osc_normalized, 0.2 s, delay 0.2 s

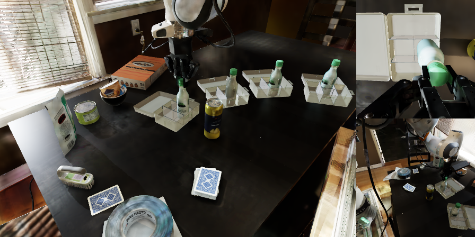R 616 -76 172, 0 0 -100, -100 3 0, 28. Camera 195 495 546, 49 -63 -60, -80 -60 -3

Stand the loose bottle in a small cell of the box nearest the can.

[-0.001, -0.001, -0.017, 0.000, 0.000, 0.000, 0.99]
